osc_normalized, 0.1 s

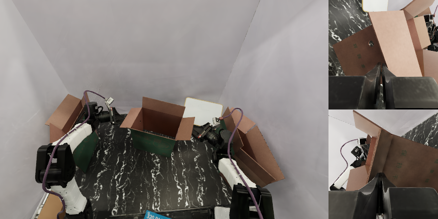R 373 -194 273, 74 67 3, 27 -27 -92, 0. L 450 174 242, 42 -89 -18, -51 -39 77, 0. Camera -78 -56 867, 71 0 -71, 2 -100 1

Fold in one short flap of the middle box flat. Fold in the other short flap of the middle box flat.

[0.006, 0.022, 0.035, -0.092, -0.058, 0.053, 1.00, 0.002, -0.009, 0.059, 0.045, -0.055, -0.024, 1.00]
